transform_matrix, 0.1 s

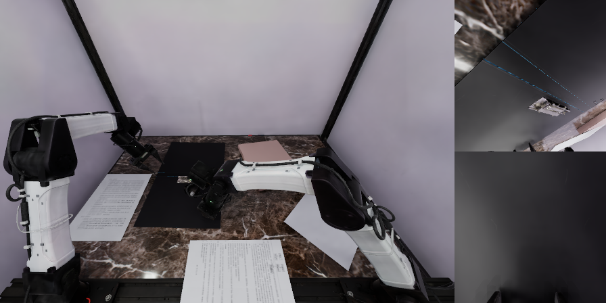R 247 76 16, 15 29 -94, 89 -46 0, 38. L 415 303 79, -3 -54 -84, 75 -57 34, 47. Camera -87 1 582, 76 0 -64, 0 -100 -1
right matrix: 0.437 0.886 0.153 0.247 0.836 -0.463 0.293 0.076 0.331 0.000 -0.944 0.016; gripper: 0.038
left matrix: 0.662 0.749 -0.034 0.415 0.618 -0.570 -0.541 0.303 -0.425 0.337 -0.840 0.079; gripper: 0.047

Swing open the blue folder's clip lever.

right matrix: 0.444 0.886 0.133 0.244 0.846 -0.463 0.264 0.069 0.296 -0.005 -0.955 0.006
left matrix: 0.930 0.365 -0.028 0.408 0.338 -0.885 -0.321 0.266 -0.142 0.289 -0.947 0.085; gripper: 0.048
